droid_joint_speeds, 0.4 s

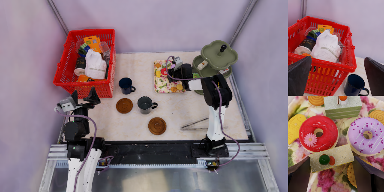R joints 14 121 65 31 -11 -6, 520 -140 36, 80 41 -44, 45 -89 -1, 65. L joints -5 5 27 -3 -14 -10, 206 323 345, 94 15 31, 7 -97 25, 86. Camera -170 27 954, 49 3 -87, 0 -100 -4

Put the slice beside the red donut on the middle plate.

[0.01, -0.21, 0.05, -0.37, 0.03, 0.02, 0.32, 0.00, 0.00, 0.00, 0.00, 0.00, 0.00, 0.00]
